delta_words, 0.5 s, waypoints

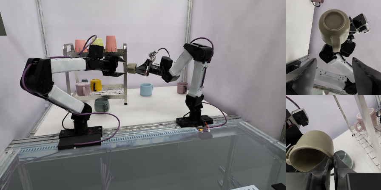R -50 203 1123, -96 -24 17, 3 50 87, 5. L -115 173 1027, 52 21 83, 9 -98 20, 58. Camera 469, 0 31 95, 100 0 0

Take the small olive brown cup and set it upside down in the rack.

R left 1 up 3 away 1 tipaway 0 close 5 L up 3 tipaway 0 close 1
